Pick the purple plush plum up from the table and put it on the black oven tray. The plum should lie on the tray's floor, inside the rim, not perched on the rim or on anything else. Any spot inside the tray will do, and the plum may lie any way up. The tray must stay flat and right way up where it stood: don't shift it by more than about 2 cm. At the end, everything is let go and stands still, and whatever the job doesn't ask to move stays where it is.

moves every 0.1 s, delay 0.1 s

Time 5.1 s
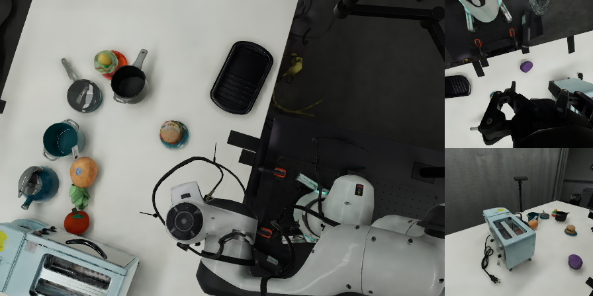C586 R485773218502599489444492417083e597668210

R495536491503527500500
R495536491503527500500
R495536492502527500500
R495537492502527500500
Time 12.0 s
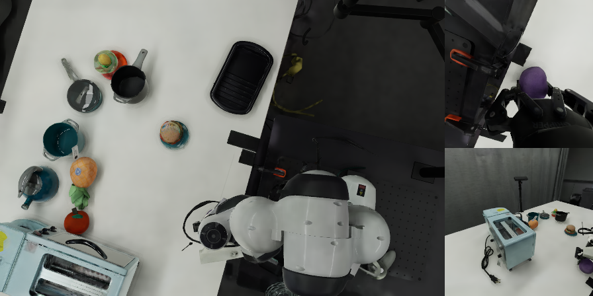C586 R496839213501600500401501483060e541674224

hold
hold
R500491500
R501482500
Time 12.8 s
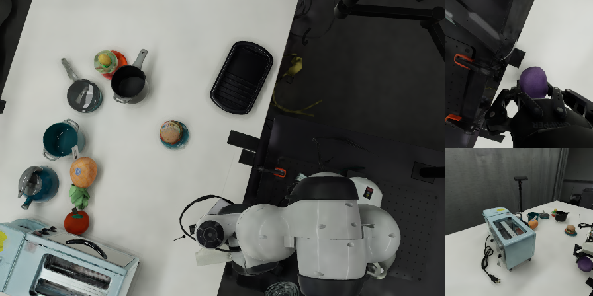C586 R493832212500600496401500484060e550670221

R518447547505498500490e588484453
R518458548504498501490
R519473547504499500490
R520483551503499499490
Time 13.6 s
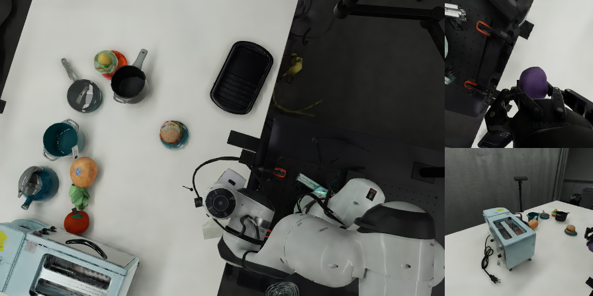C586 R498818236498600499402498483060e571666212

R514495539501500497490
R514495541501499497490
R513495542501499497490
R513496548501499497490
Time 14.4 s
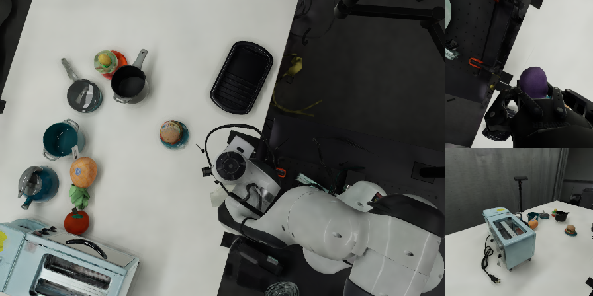C586 R503817258497600501402497483060e570666216

R510501538499500496490
R510501540499500496490
R510501541499499496490
R512501548499499496490
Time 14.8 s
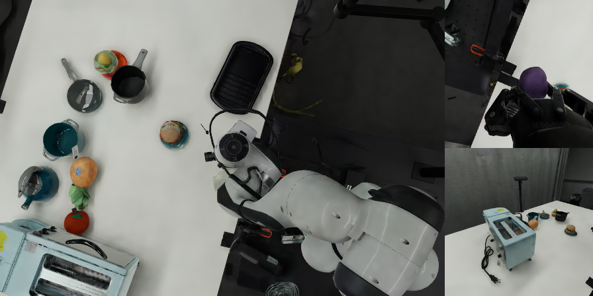C586 R505817270497600501401498483060e568666221

R511501538499499497490
R511501540499499497490
R511501542499499496490
R512500548499499496490
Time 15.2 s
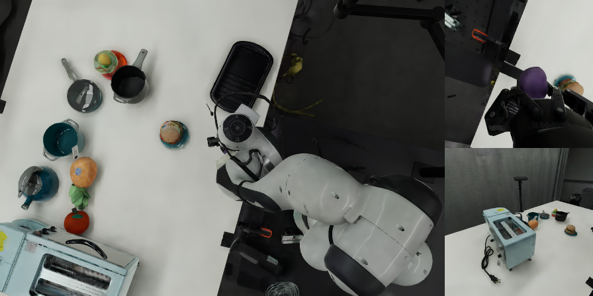C586 R507817281497600501402497483060e566666226

R510501538499499496490
R511501540499499496490
R511502542499499496490
R513501548499499497490
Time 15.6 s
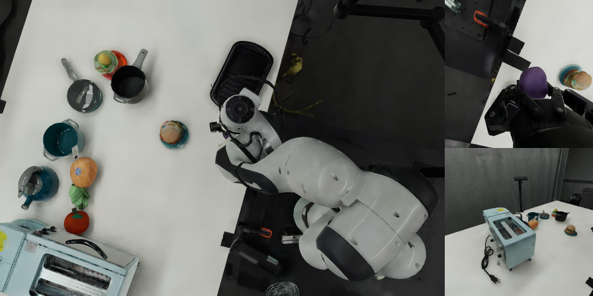C586 R509817291497600501401498483060e564667231

R512501538499499497490
R512502540499499497490
R512502542498499496490
R513502547498499496490
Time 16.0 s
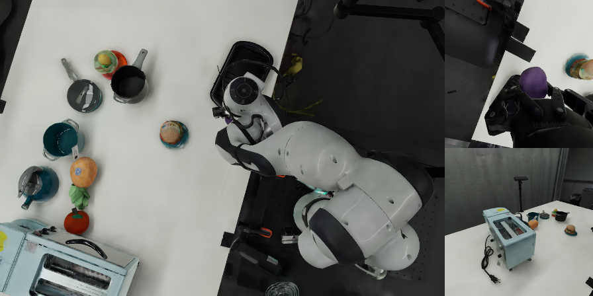C586 R511817303497600501401497483060e562669237

R511501538499499496490
R512504540499499496490
R512506542499499497490
R513506546498499497490
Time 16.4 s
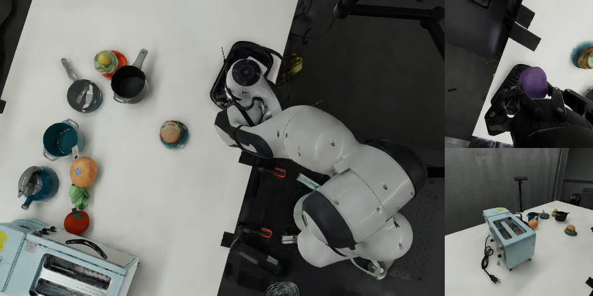C586 R513818314497600501401498483060e560671243

R512505538498499497490
R511509535498499497490
R509511530498499497490
R508512527498500497490
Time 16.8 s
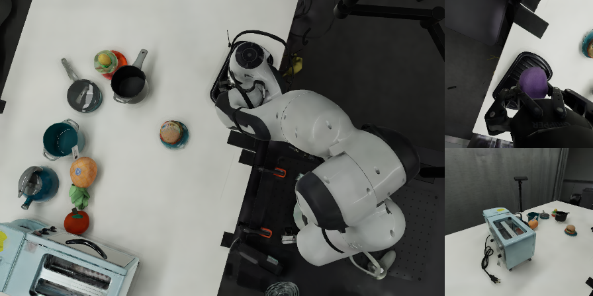C586 R515820324498600501402498482060e558674250

R508511524498500497490
R508509522498500497490
R507505516
R507505512
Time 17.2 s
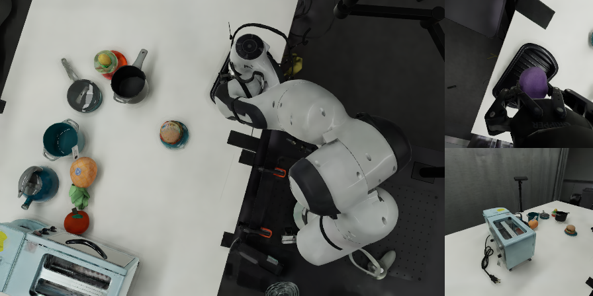C586 R516823330498600501401499483060e556677254

R507505509
R507506507
R507507507
R507508508
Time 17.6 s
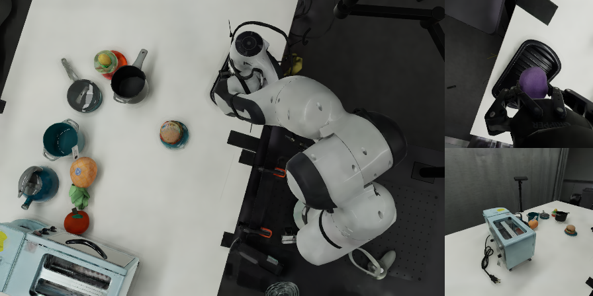C586 R516825331499600500401499483060e555678257

R506507508
R506504508
R505501507
R505499506
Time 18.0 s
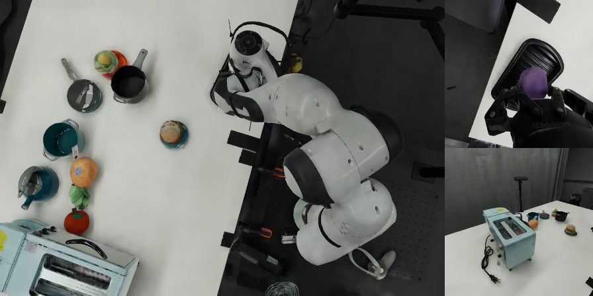C586 R517827331499600499401499483060e555679258

R505498506
R505498505
R504499503
R502500500
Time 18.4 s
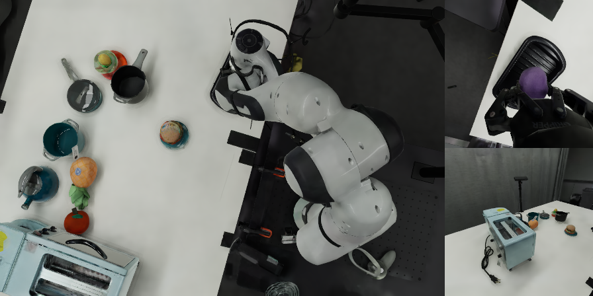C586 R518827334500600500402500482060e555680259

R500500498
R498500497
R498500497
R499500498
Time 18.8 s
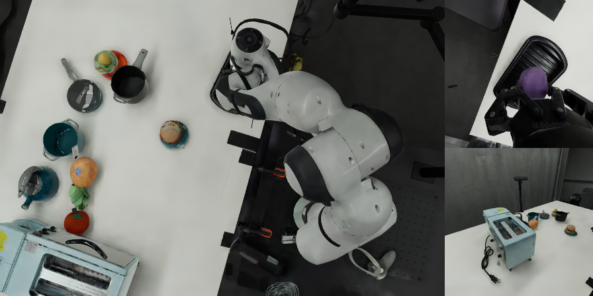C586 R518827333501600499402500482060e555680259

hold
hold
hold
hold
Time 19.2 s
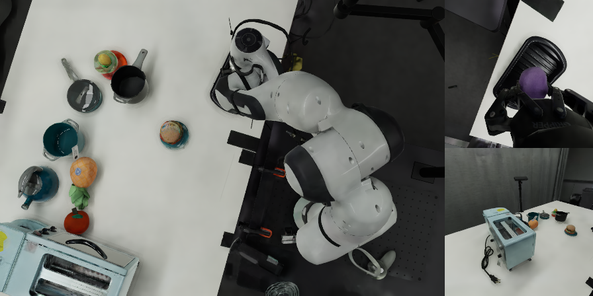C586 R518827333501600499402500482060e555680259

hold
R500505500
R500510500
R500517500
R499521501
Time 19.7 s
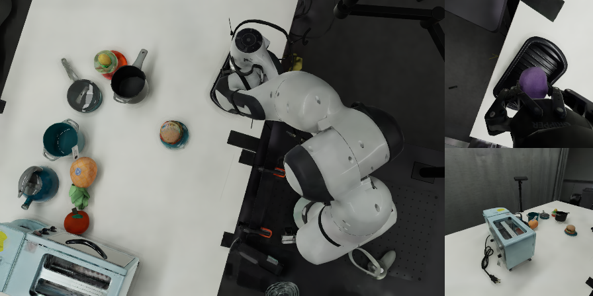C586 R518828332501600499402501483060e555680260

R498520503
R497518505
R497516506
R497513506503500501490
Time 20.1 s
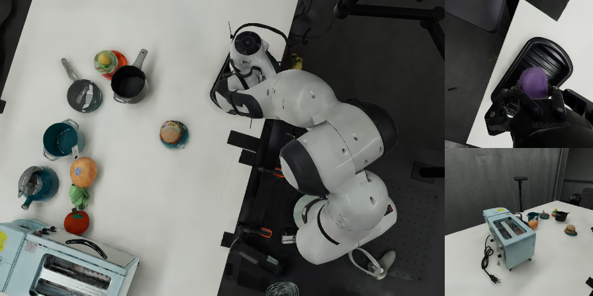C586 R518834332502600497402501483060e553683263

R498512506503500501490
R498509505503500501490
R498509505
R498510505
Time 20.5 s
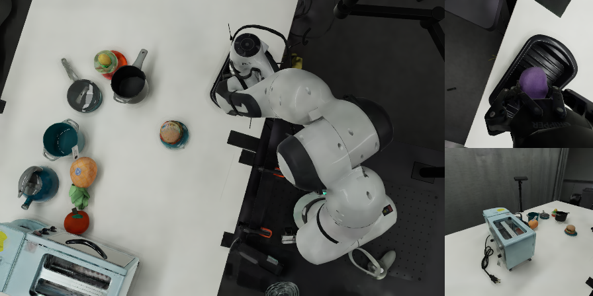C586 R518837332502600498402501483060e552684265

R498508505
R498506505
R498504505
R498502505
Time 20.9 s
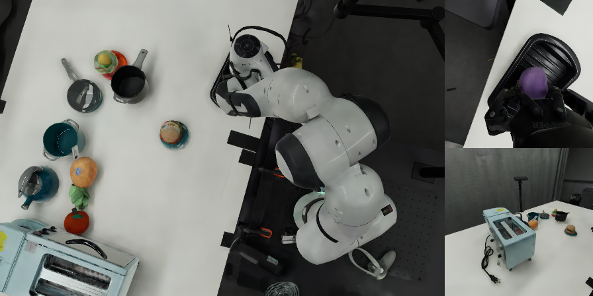C586 R518838332501600498402501483060e552685266

R498502504
R499501502
hold
hold
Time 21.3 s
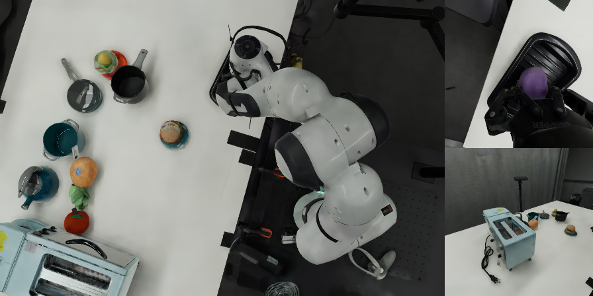C586 R518839333501600500402501483060e552685266

R500500500500500500523
R500500499500500500523
R500500499500500500523
R500500499500500500517
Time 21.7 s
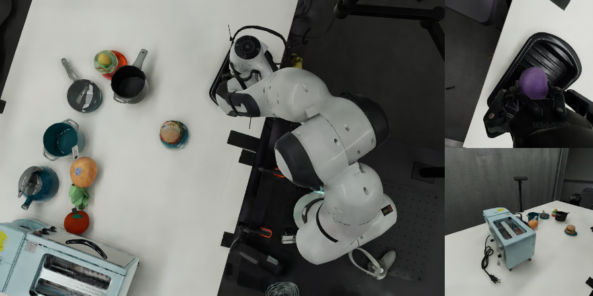C586 R518839333500600500402500483075e552686266

R500500499499500500508
hold
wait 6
R500490499
R500480499
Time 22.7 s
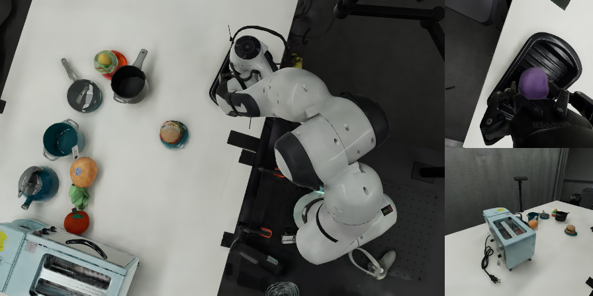C586 R518839333501600500402501483083e552685265

R500460499
R501441499
R501427497
R502420496
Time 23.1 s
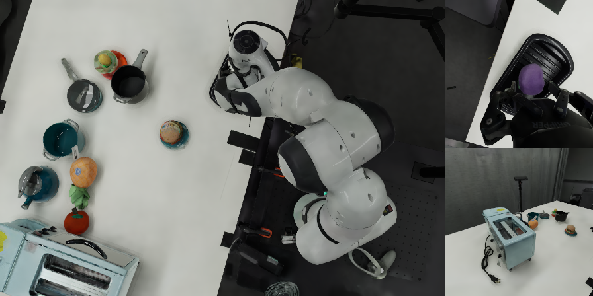C586 R517829335501600499402501483083e554681261

R504430494
R505443492
R505465491
R506483491
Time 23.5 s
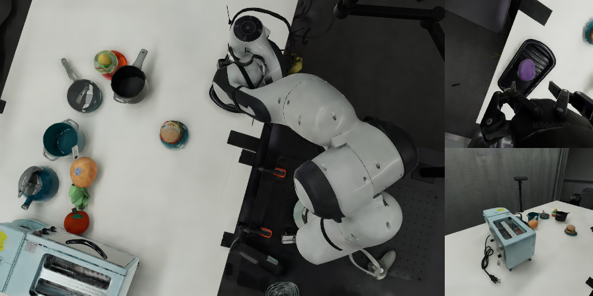C586 R516810335501600500402501483083e559675252

R506494492
R505499492
R505499493
R504498494
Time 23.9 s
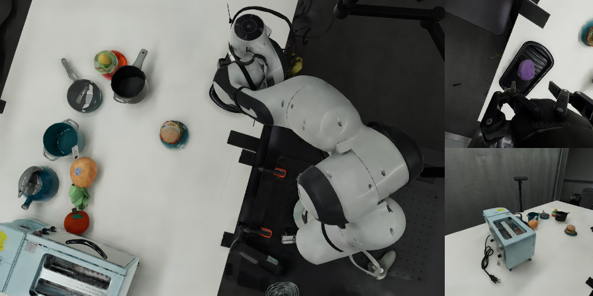C586 R517809334501600499402501483083e560673250

R504497495
R503496497
R502496499
R501497500
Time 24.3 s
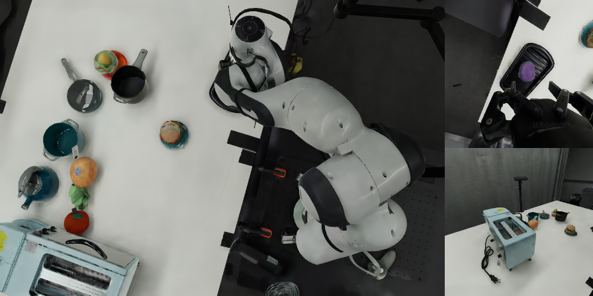C586 R518809333501600499402501483083e560673249

hold
hold
hold
hold
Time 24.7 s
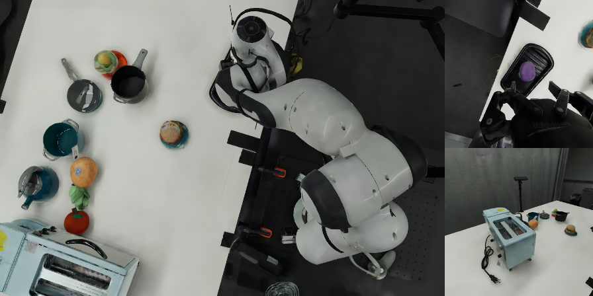C586 R518808333501600499401501483083e561672248

hold
hold
hold
hold
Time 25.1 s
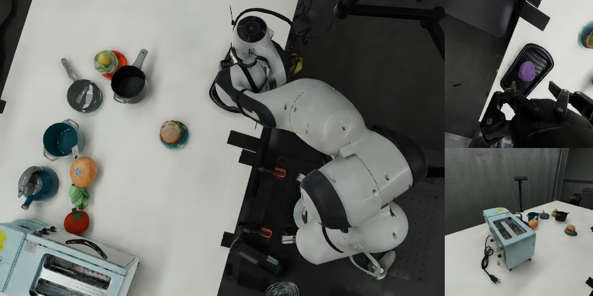C586 R518808333501600499402500483083e561672248

hold
hold
hold
hold
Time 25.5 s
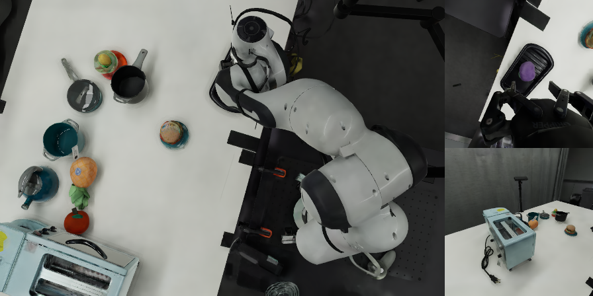C586 R518808333500600499402500483083e561672248

hold
hold
hold
hold
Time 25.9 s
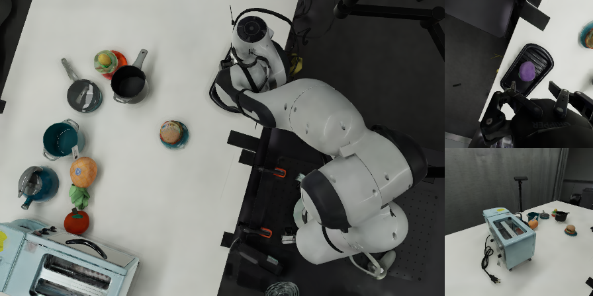C586 R518808333501600499402500483083e561672248

hold
hold
hold
hold
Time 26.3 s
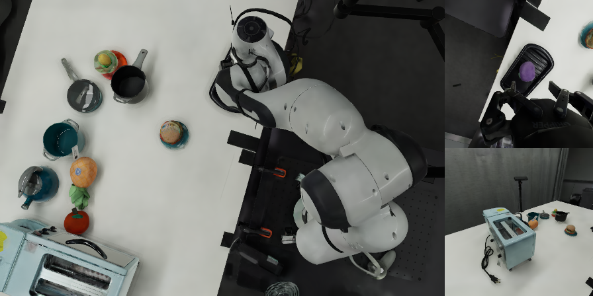C586 R518809333501600499402500483083e561673248

done
